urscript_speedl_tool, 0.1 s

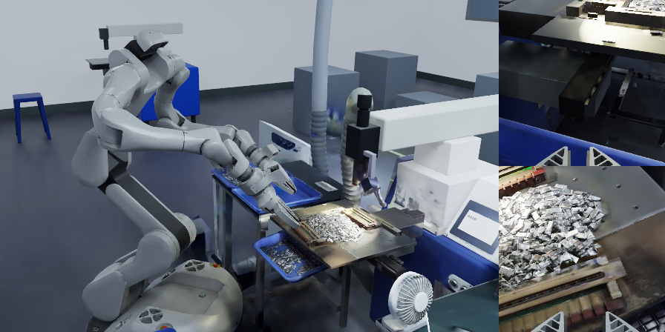R 147 731 1471, 65 74 16, 7 15 -99, 24. L 179 815 1936, 64 46 -61, -69 1 -72, 11. Camera 811, 0 34 94, 100 0 0

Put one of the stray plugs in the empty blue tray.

speedl(in_tool([0.000, 0.000, 0.000, 0.00, 0.00, 0.00]), a=5) # right
rq_move(202) # right
speedl(in_tool([-0.064, -0.012, -0.013, 0.00, 0.00, 0.00]), a=5) # left
rq_move(240) # left
